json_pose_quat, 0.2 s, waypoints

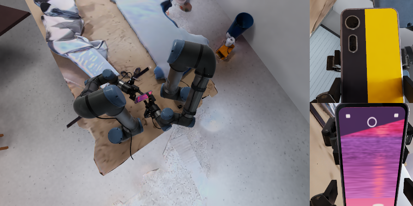R 156 -25 162, 94 6 -32, 31 -49 82, 87. L 161 8 180, -88 -47 6, 32 -50 81, 79. Camera -56 13 1163, 13 -8 -99, -50 -87 0
{"right": {"position": [0.156, -0.025, 0.162], "rotation": [0.272, 0.692, 0.427, 0.514], "gripper": 0.087}, "left": {"position": [0.161, 0.008, 0.180], "rotation": [0.478, 0.669, -0.153, -0.548], "gripper": 0.079}}

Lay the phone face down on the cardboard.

{"right": {"position": [0.131, -0.028, 0.167], "rotation": [0.273, 0.691, 0.426, 0.516], "gripper": 0.088}, "left": {"position": [0.161, 0.008, 0.160], "rotation": [0.458, 0.701, -0.235, -0.493], "gripper": 0.039}}
